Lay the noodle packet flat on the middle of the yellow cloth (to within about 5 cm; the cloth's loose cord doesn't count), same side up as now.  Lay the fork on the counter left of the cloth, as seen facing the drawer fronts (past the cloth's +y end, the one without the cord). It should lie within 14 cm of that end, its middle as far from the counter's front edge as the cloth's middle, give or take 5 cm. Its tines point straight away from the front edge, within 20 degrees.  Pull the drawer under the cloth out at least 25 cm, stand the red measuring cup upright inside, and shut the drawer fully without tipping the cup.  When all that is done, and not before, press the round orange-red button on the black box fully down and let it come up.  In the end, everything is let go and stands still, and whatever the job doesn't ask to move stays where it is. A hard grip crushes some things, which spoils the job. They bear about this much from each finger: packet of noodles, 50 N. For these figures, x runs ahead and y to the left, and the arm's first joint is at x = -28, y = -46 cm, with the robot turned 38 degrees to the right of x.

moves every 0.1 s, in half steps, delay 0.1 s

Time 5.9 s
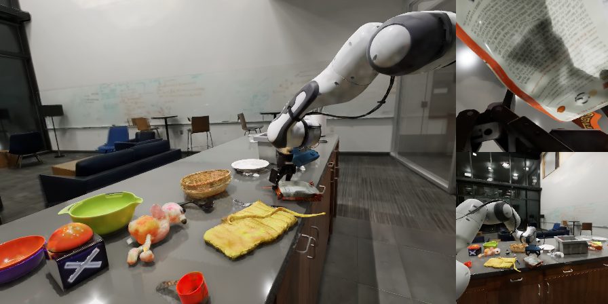C513 R551595477489598517424503435085e594480366

R526492475497520500500
R520492474496516501500
R514492474497512503500
R510492475497508503500
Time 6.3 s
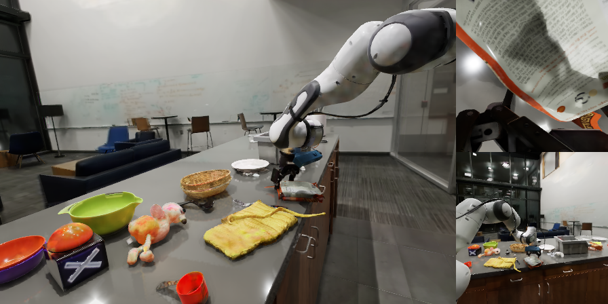C513 R553595477490598518420503441085e594479365

R507492475497506500500
R506492476
R506492476
R504492478
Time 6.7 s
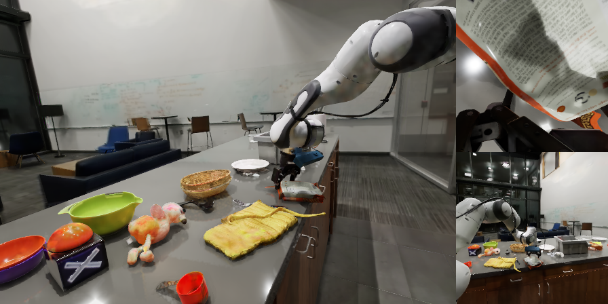C513 R554595476490598518418502442085e594478364

R504494483
R504496489
R503498497
hold
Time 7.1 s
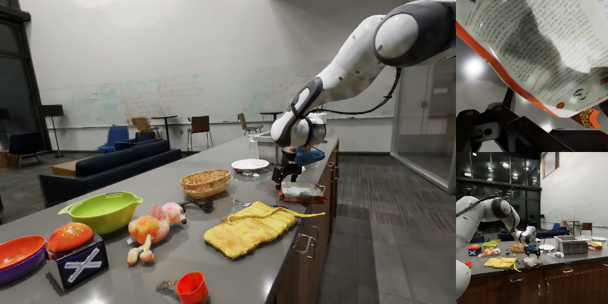C513 R554594473490598517418501443085e594476363

R501502504
R501504504
R501504504
R500504506
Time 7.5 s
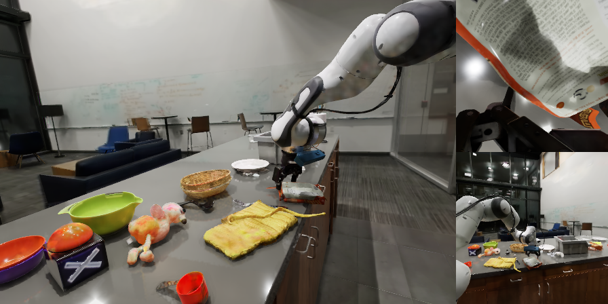C513 R554594473490598517418502443085e594476363

R498504504
R498504504
R498502504
R498502504
R497458508
R493412514
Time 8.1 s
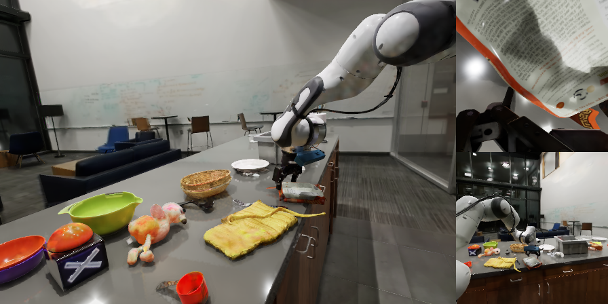C513 R554593473491598517418502443085e595476363

R505400503496506511500
R521402484492512521500
R534430470487518533500
R539458457483522544500
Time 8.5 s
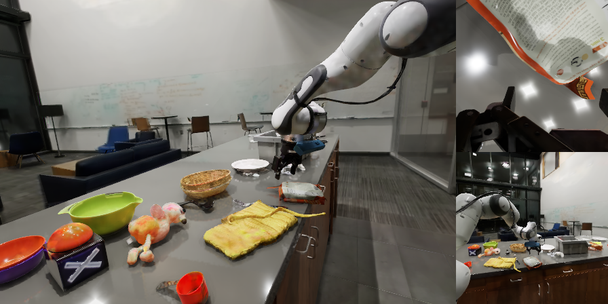C513 R555582476487597518416499446085e597472361

R540478449481522548500
R539484447481522551500
R536484447484520551495
R533480447485520553495
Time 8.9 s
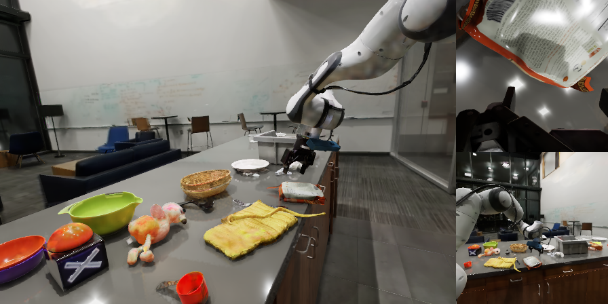C513 R562580473469594514412476460085e606467360

R532476445487522552495
R530474447487522552500
R532472448488522553500
R531470451488522553500
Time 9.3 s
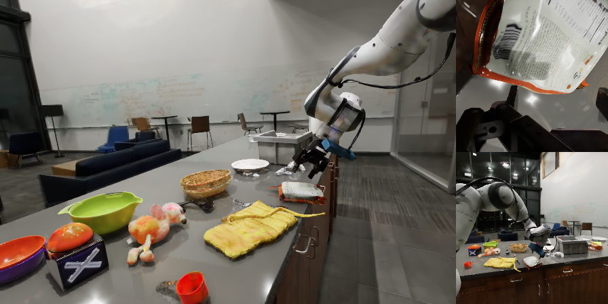C513 R569579468449585513416453474080e614464358

R533470452488522553500
R534468457491524553500
R531468459491524553500
R531468462491524553500
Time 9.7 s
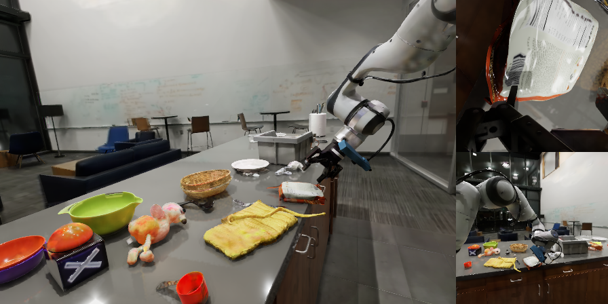C513 R575578462432572514427433489079e621462357

R530472465493526552494
R529474469493526552494
R527478473494528553494
R527482476494528553500
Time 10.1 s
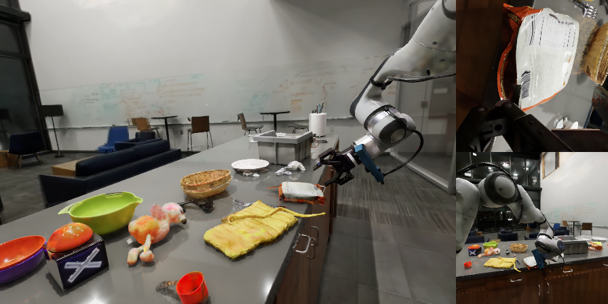C513 R581578457419555519444417503073e627462357

R531496481500522554500
R536510484508518554500
R537530491514512555500
R537540499518510551500
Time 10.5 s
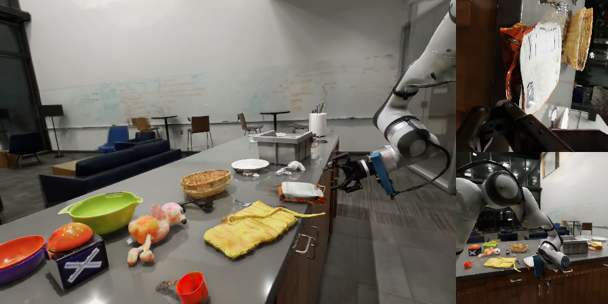C513 R586579451410535525466407511073e633464359

R532542509518508545500
R524536518519508537500
R517526528517508531500
R512516532517508525500
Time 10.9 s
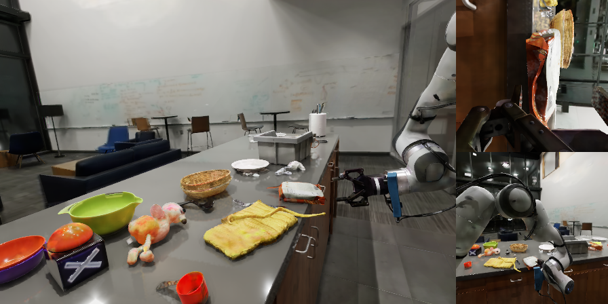C513 R591587447405517527485401508073e641474367

R511508533516508521500
R512504532514508519500
R512502529514508519500
R514502528513508518500
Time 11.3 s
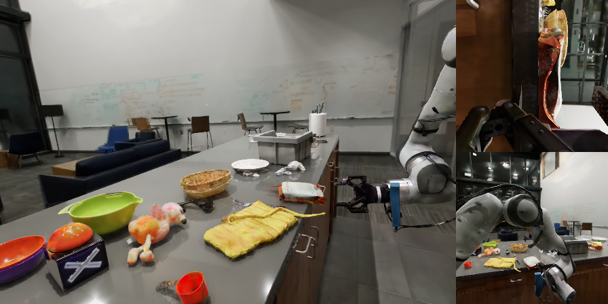C513 R592591447404508527493400506073e645481372

R513504526513508518500
R513500526513508515500
R510496526511508512500
R510492526511508509500
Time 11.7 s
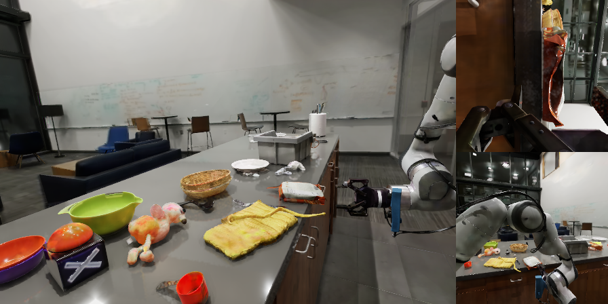C513 R593593447404503527498400504073e647485374

R508486525509508508500
R507484523511508506500
R507484523511508506500
R507488520508508506500
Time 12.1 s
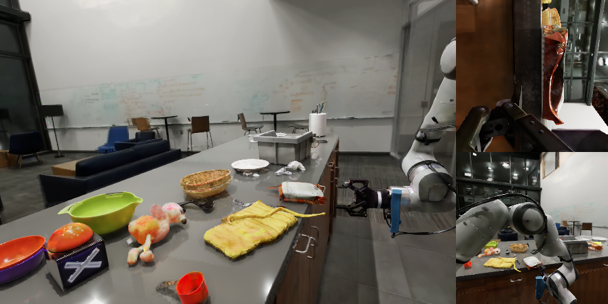C513 R593593448404501528500400502073e648486374

R505494514505506503500
R504500507
hold
hold
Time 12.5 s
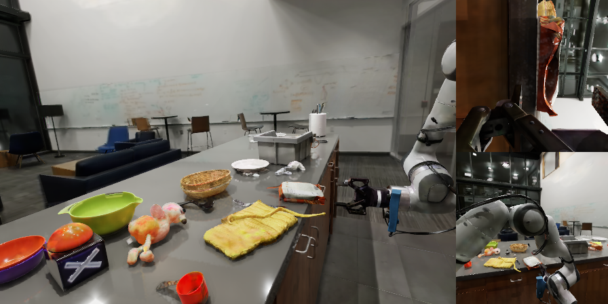C513 R594592451405498531502400499073e648487375

hold
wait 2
R470500508
R441500515
R442502513
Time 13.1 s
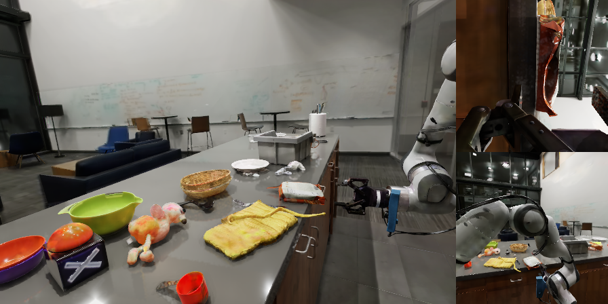C513 R593591451405497531503400499073e648487375

R428510518
R421516522498498494500
R439516519498500494500
R461516513498500494460
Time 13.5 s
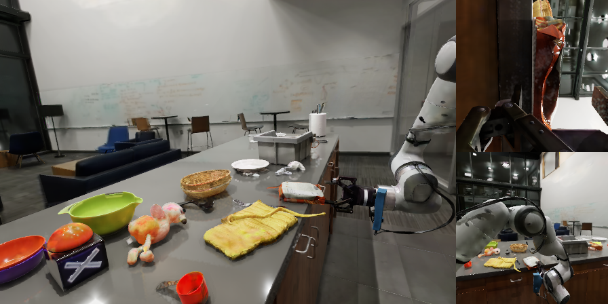C513 R582590454405495531505400499073e645488376

R484516506498500494460
R500516506498500494460
R504516504498500494460
R503514503498500494460
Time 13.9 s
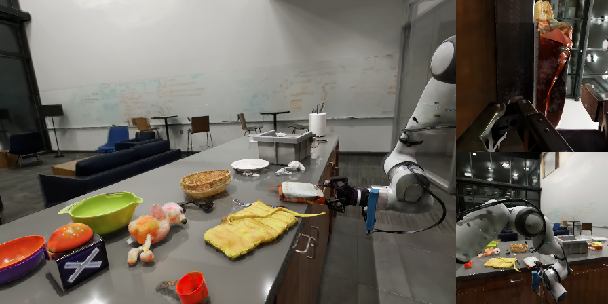C513 R579590454405495530505400499049e643488377

R501512501498500494460
R500506500499500496464
R499502499499500499472
R499502499499500499473
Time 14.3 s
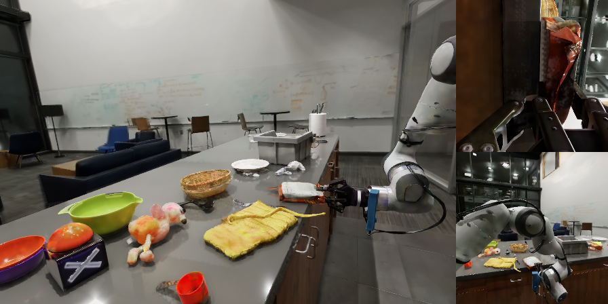C513 R579592455405497531503400499027e643488377

R499502499499500499473
R499502499499500499474
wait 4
R499472499
R500442497
R483398496
R465358494
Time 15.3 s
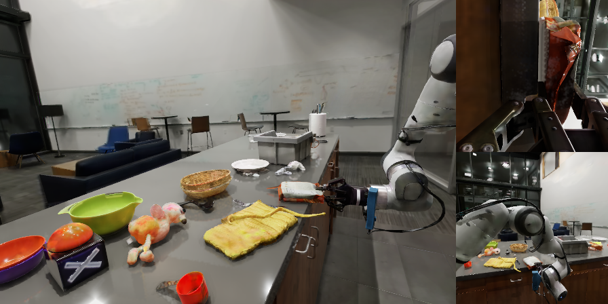C513 R579590456405498531502400500027e642486376

R467378489
R474412486
R488450481
R500474484
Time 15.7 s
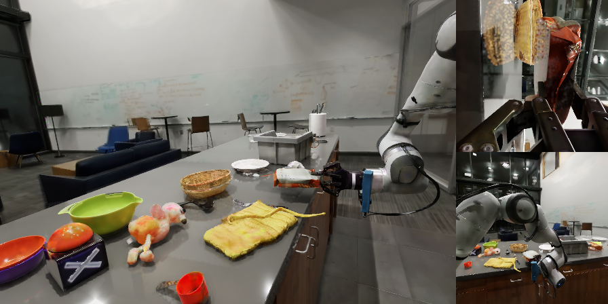C513 R574576456405500530500400499027e639477370

R504484489
R503484492
R503482495
R503480497
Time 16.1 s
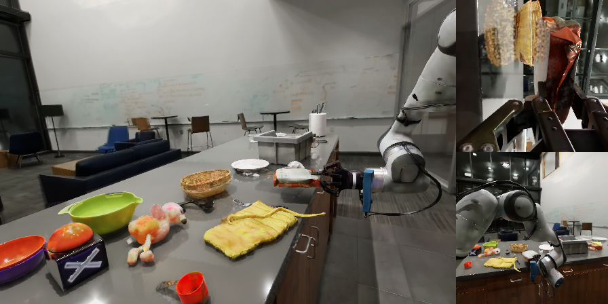C513 R574576455405500531500400501027e638475369

R501482499
R499486499
R499492499
R497498497
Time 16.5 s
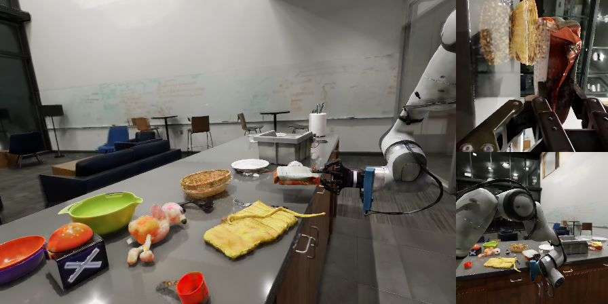C513 R575574455405499531502400500027e639474368

hold
hold
hold
hold
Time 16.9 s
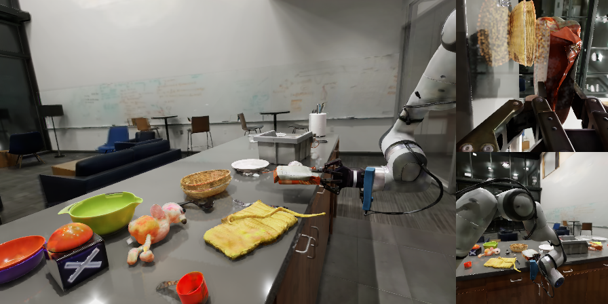C513 R574573454405498531502400500027e639474368

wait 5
R487498498e494498500
R453484486500502503490e482486492
R402466464501504504490e462468478
R349452428500508506490e439446458
R311448386497508500490e419424436
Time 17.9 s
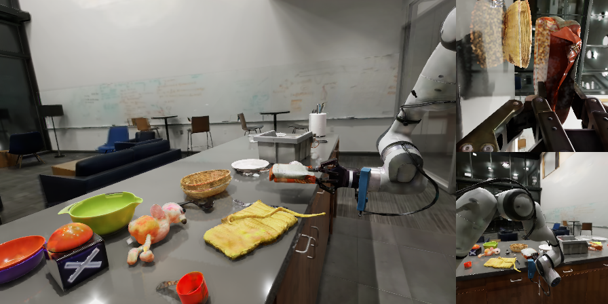C513 R567571453406494533506400499027e637473367

R301458342493508493490e408408411
R316478305491508481490e406400388
R353498280489508472490e413402371
R399518274489506467490e426408365
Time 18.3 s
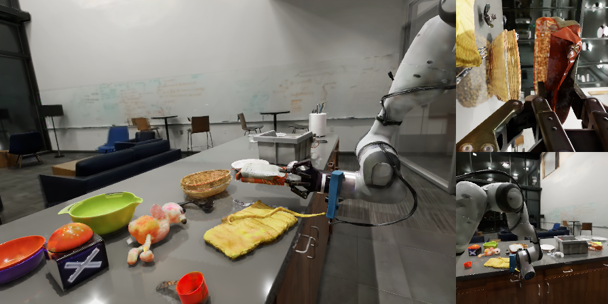C513 R536565433407493537508400501027e625464360

R445530290492504464490e440420366
R482532326495504467490e455436380
R503522380499502474490e472452405
R510506435501502483490e486468433
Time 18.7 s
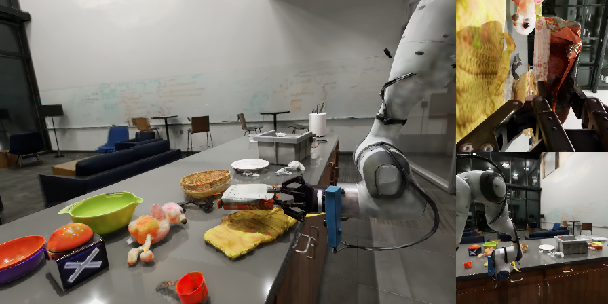C513 R524571402408508539494400506027e616455346

R507496475501500489490
R502492496502500493490
R499492501
R496494501
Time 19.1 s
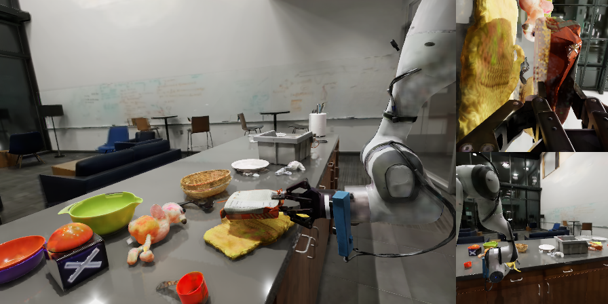C513 R526572397409511540490401505027e615452340

R496494501
R494494500
R494494500
R496494501
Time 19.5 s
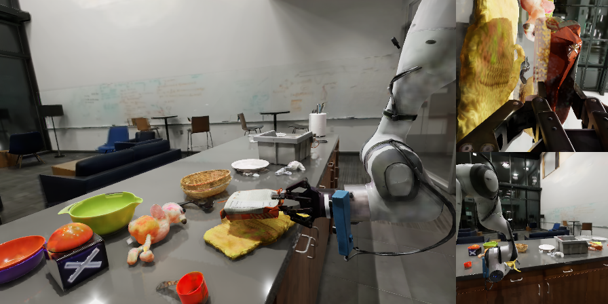C513 R526571397409513540488401504027e615452339

hold
hold
hold
hold
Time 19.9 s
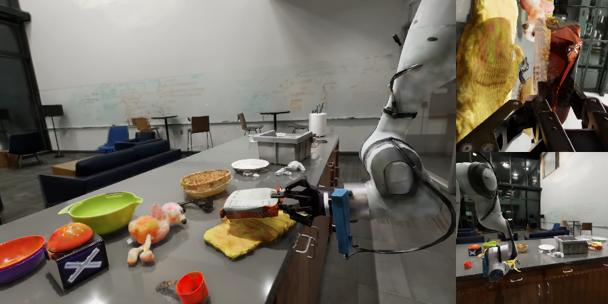C513 R526571397409513540488401504027e615451338

R500522500492500491490
R500544500490500480490
R497546500491500481490
R493536501495498488490
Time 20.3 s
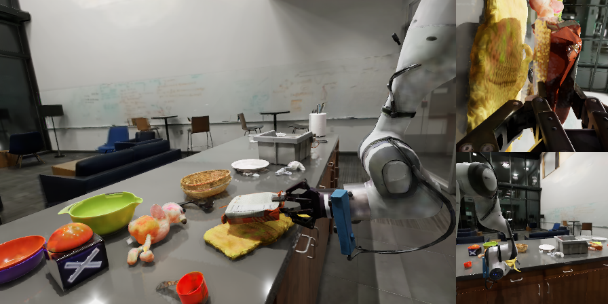C513 R527574397410519540482402508027e615451338

R486526502491498484490
R481526506487500474490
R474522510484500466521
R473516508482500462521
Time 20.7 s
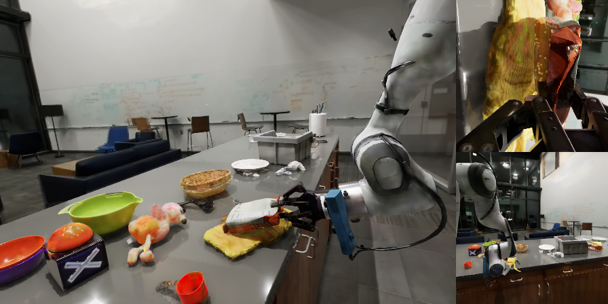C513 R525578397413529539473404512027e614451337

R481522503480498456540
R484522500481498458539
R507514496488498468534
R528512489493498480526
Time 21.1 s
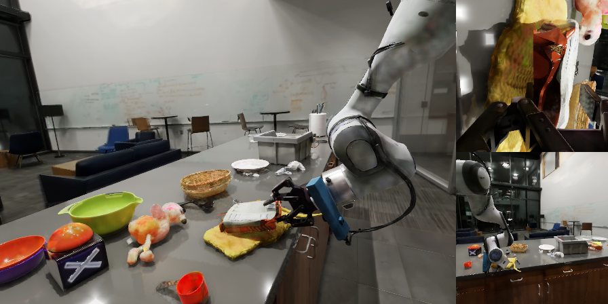C513 R523580398421550535454414521053e611449331

R551512482495498488518
R569512476498496494509
R587512484500494500488
R601510496501492507487
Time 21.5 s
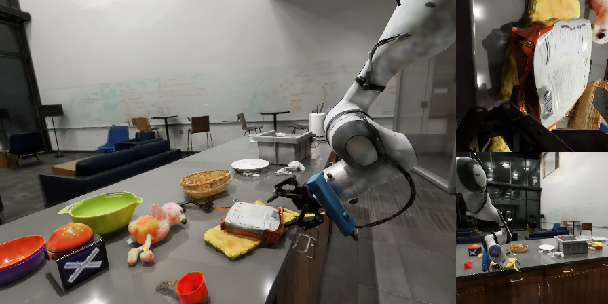C513 R528581396425557534449417525075e612448328

R607508504501492513487
R581506501499494511500
R576510502499492514486
R574514502498490515486
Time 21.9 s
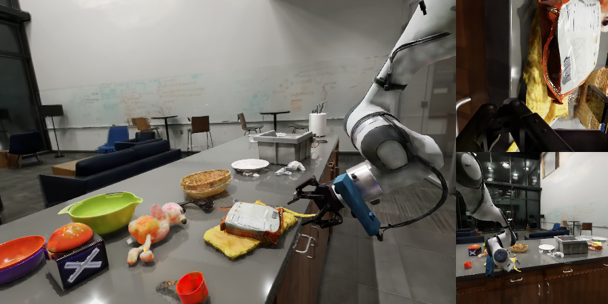C513 R542582398423554534452416524061e615447325

R583518507497490518488
R566516503498492515500
R559534509498492513495
R549552513498492510495
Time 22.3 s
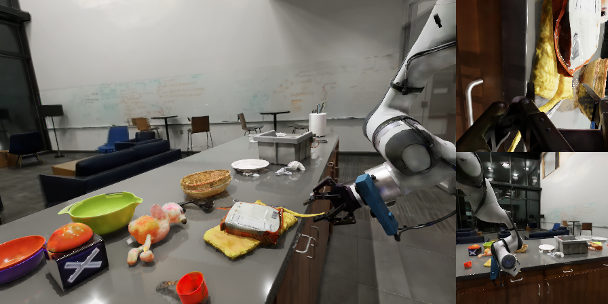C513 R553583401420550533456413524048e618447327

R550568523499490508500
R545584535501492507500
R538596543501492507500
R531606547501492507500
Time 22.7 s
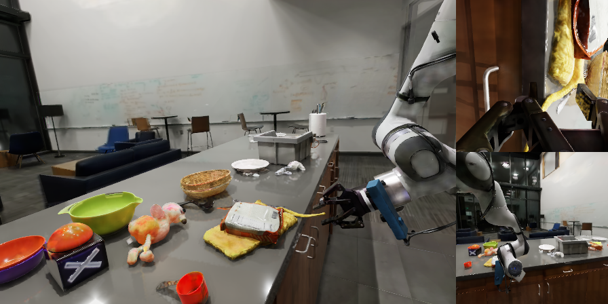C513 R561589404419549533457413525043e622450336

R518586532500492506500
R516588534501492504500
R518590532502490506500
R522590534504490504500
